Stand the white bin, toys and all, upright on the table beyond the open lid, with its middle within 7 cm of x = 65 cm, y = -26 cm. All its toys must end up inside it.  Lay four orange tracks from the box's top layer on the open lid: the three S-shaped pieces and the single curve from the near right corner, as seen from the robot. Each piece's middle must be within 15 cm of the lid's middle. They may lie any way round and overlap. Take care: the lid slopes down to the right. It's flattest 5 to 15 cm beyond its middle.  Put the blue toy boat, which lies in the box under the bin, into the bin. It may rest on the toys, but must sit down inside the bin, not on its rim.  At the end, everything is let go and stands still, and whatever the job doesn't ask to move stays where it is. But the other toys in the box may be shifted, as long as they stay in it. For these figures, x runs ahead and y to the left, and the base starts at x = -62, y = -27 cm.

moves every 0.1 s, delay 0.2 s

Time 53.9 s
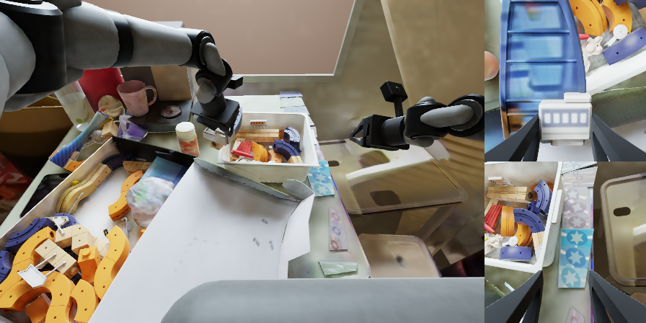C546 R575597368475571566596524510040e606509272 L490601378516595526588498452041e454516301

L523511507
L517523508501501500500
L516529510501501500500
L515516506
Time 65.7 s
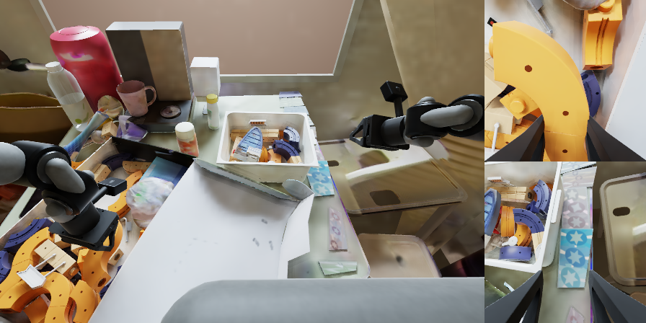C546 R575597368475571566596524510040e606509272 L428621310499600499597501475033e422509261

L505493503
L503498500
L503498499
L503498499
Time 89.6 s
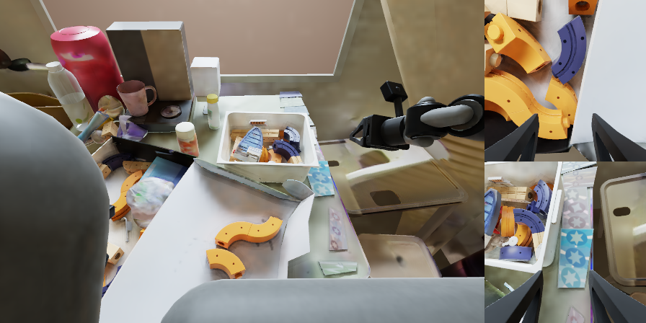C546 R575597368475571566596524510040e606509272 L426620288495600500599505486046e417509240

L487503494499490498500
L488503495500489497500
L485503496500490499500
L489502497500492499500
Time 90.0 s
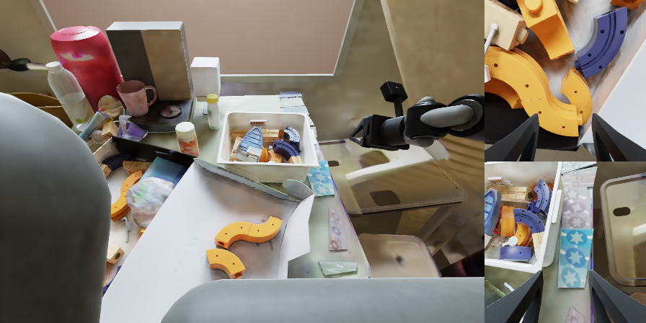C546 R575597368475571566596524510040e606509272 L418622285497600499600503504046e417508239

L495501498500495498500
L495500499501496499500
L496500499501495499500
L494500500501495499500
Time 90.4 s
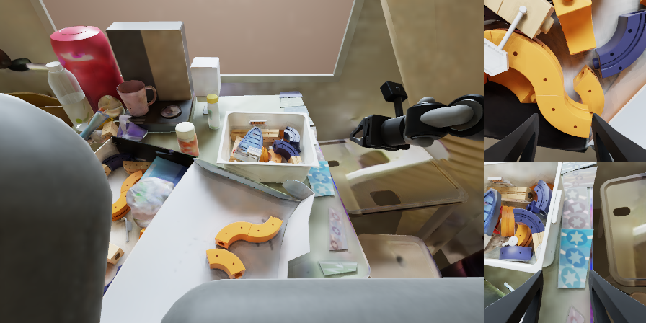C546 R575597368475571566596524510040e606509272 L414623284497600499599503512046e417508239

L494501499500496499500
L495501499500496498500
L497500499500496498500
hold
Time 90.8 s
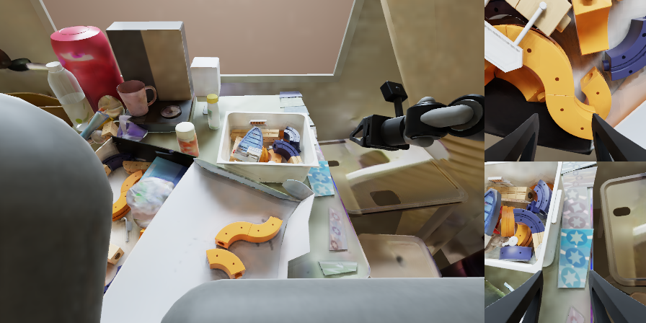C546 R575597368475571566596524510040e606509272 L411624282498600498598503518046e417507239

L501499501
L501499502
L502499502
L502499502
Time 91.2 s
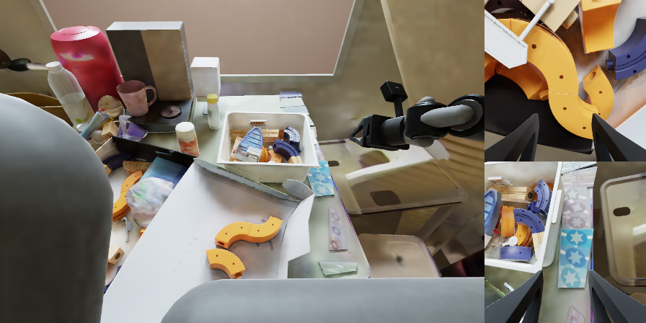C546 R575597368475571566596524510040e606509272 L411625282499600498598502521046e417508239

L502499502
L502499502
L502499502
L501499502
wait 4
L499509501500498501500
L497518502499496501500
L497521501498496502500
L498512500498498502500
L499508500
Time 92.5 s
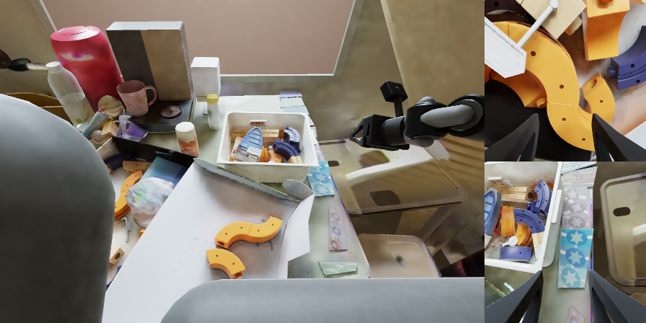C546 R575597368475571566596524510040e606509272 L410630283498600497597502525046e416510242

L497508500
L497510499
L499508499
L498507499
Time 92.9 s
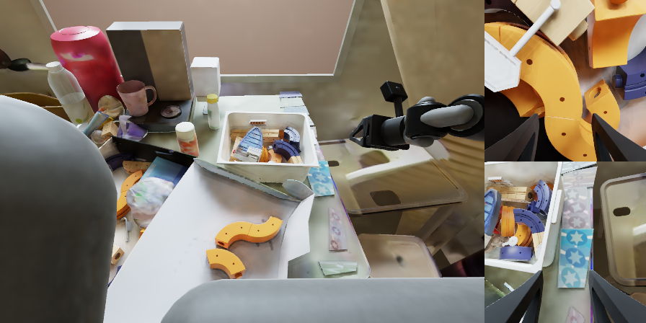C546 R575597368475571566596524510040e606509272 L410634283498600497596503526046e415513245

L498506499
L498506499
L498506499
L498504499500500501495
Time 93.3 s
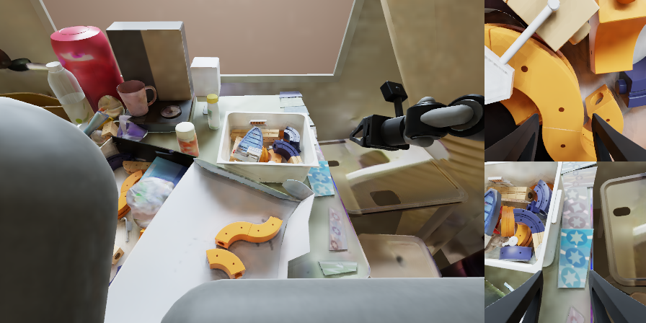C546 R575597368475571566596524510040e606509272 L411636283498600497596503526046e414515246

L498501499500500501495
L499500498499500501495
L499500498499501501495
L498500498499501501495
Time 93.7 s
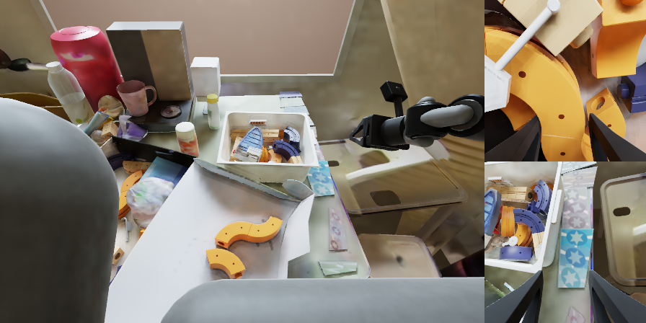C546 R575597368475571566596524510040e606509272 L410637283498600497596503527040e414516247

L499499498500500501495
L499499499500500500495
L499499500500500500495
L501499500500501500495
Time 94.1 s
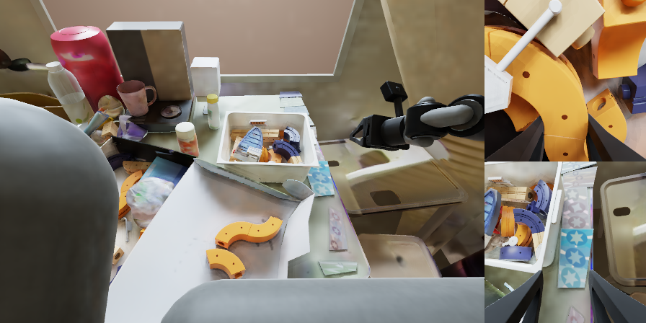C546 R575597368475571566596524510040e606509272 L410638284497600497596503527033e414516247

L500499499500500500495
L500499500500500500508
hold
hold
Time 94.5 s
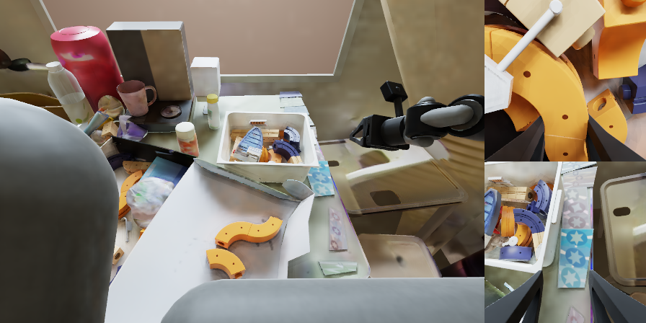C546 R575597368475571566596524510040e606509272 L410638284497600497596504526033e414516247

hold
hold
L499495501498500497505
L498490501497500493500
L499488501496500491500
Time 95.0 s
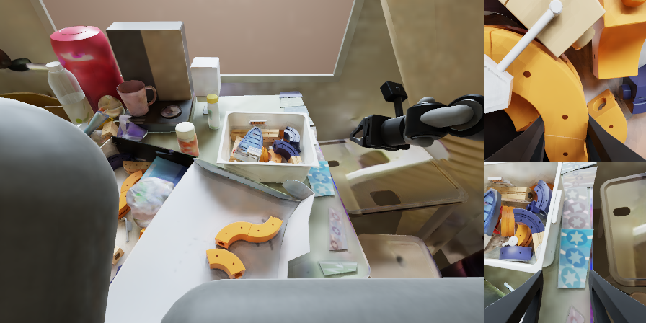C546 R575597368475571566596524510040e606509272 L410637283498600496596503526033e414516247

L501488503496500492500
L503488503497499492500
L506488502497499491500
L512487500496498491500
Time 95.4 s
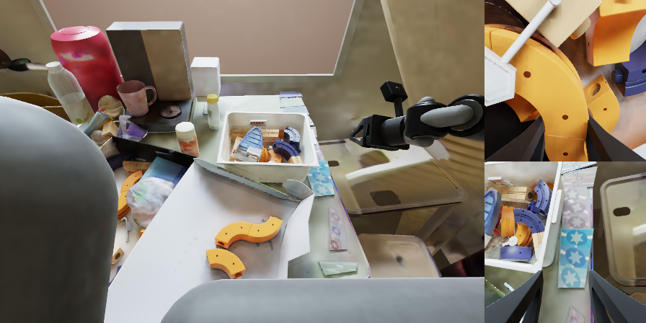C546 R575597368475571566596524510040e606509272 L411633282510599489596493526033e414515247

L517487500496498491500
L523487500497497491500
L525486500497497491500
L528485500497498491500
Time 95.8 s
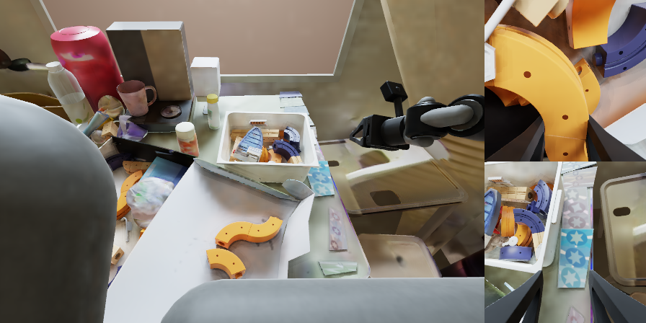C546 R575597368475571566596524510040e606509272 L416629281522596484594483529033e414514247

L527484501497498492500
L529478510500500497500
L529473518502502503500
L528473521503503504500
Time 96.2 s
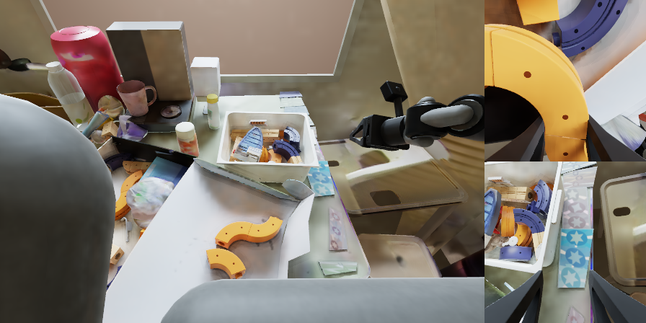C546 R575597368475571566596524510040e606509272 L427623281531593480592476532033e414513246

L522477518503503504500
L512487510502502502500
L506493505
L498495509
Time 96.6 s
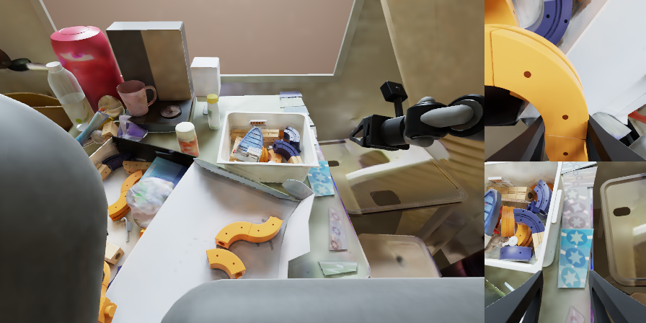C546 R575597368475571566596524510040e606509272 L436615287528594482594478527033e416511245

L500492515503501501500e496500499
L501497506e495502497
L499499501e495502496
L500499500e495502496
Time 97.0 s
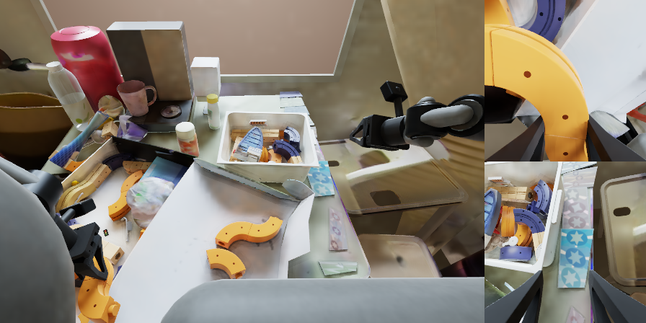C546 R575597368475571566596524510040e606509272 L436615288526595482594479527033e417510245

Le495501496
L501498501e495501496
Le495502496
Le495502495
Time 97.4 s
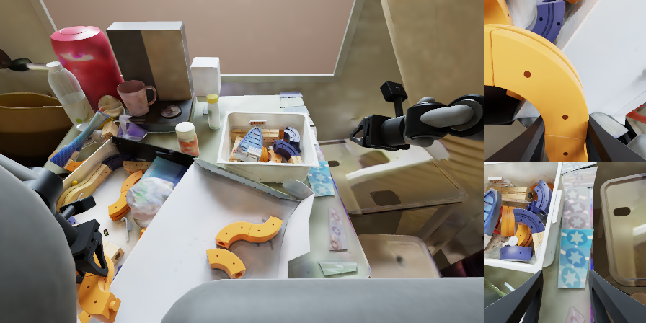C546 R575597368475571566596524510040e606509272 L436614289526595483594479527033e417510246

Le495502495
Le495502495
Le495502495
Le494502495
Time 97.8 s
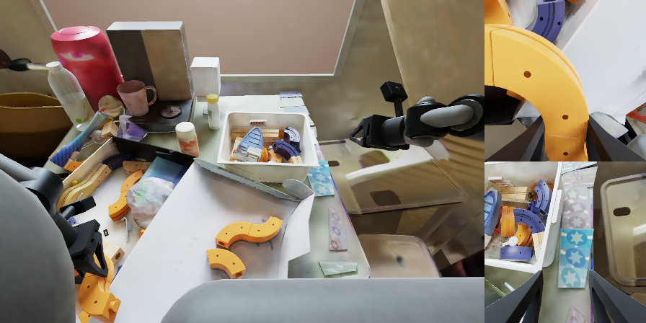C546 R575597368475571566596524510040e606509272 L436614289526595483594479527033e417510246

L503499499501504501500
L506499499502509502500
L510499499503516502500
L514499500503520502500
L516499499503520502500
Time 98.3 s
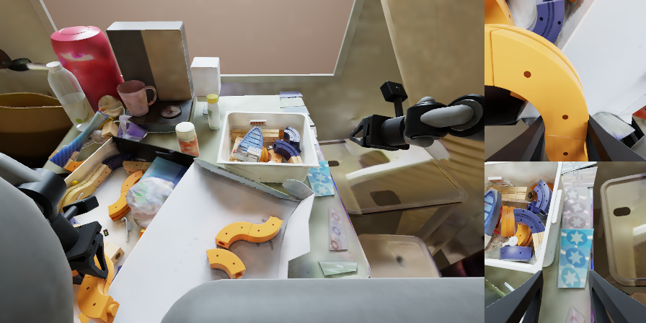C546 R575597368475571566596524510040e606509272 L436614289521596482597482516033e417510246

L517499499503520502500
L516499498503521502500
L516498499503521502500
L516498498503520502500e505494506
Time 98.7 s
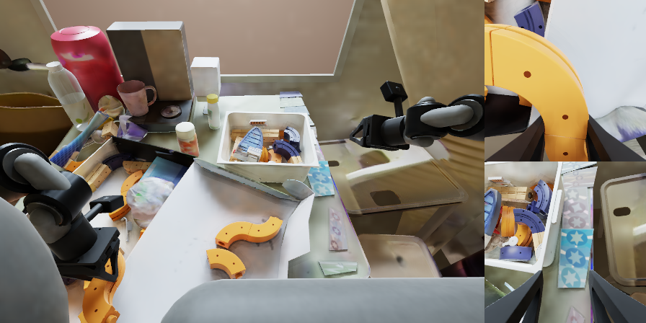C546 R575597368475571566596524510040e606509272 L441615289511598482598487487033e418510248

L516499499503520502500e506493507
L514498504505521502500
L516497507505521502500
L517500501504520502500
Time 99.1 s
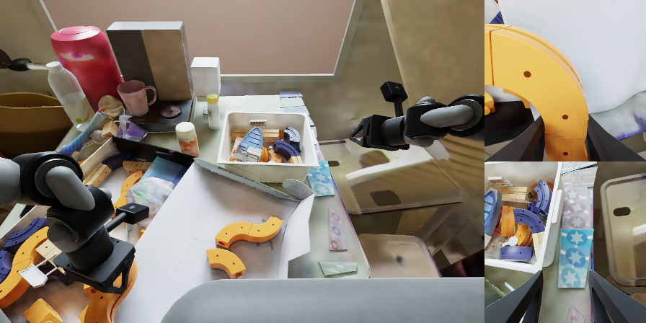C546 R575597368475571566596524510040e606509272 L446615287501599484591492460033e419509250

L516502498503521502500
L515503498502521502500
L515502500503520503500
L516502498503520503500
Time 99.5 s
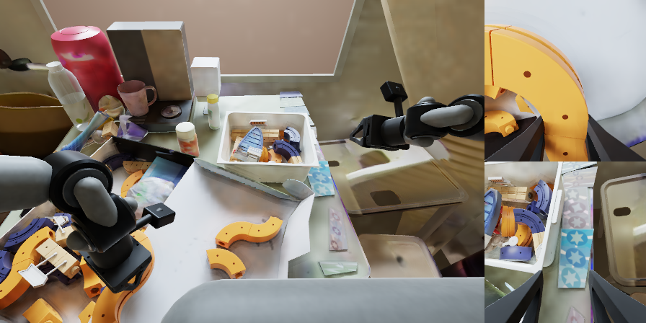C546 R575597368475571566596524510040e606509272 L451616288493599490577499436033e420509253

L515502498503521503500
L514502500503521503500
L515502499503520503500
L516502498502520502500
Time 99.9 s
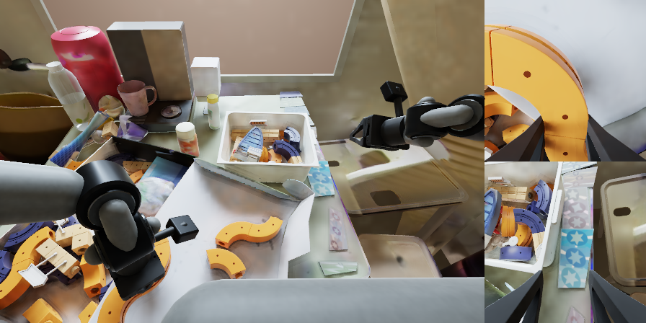C546 R575597368475571566596524510040e606509272 L456618288486599498556506417033e421510259

L515502499503521503500
L512509501503521503500
L510515500502519502500
L507512501502512501500
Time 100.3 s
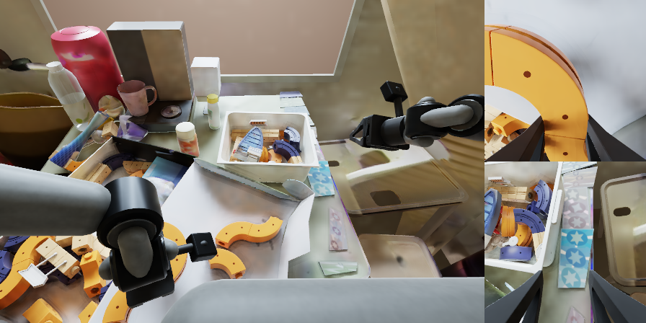C546 R575597368475571566596524510040e606509272 L461619288483598505534510407033e423511264

L502511501501506500500
L500510503501504500500e494515503
L499511501500503501500e492517501
L500509499499501500500
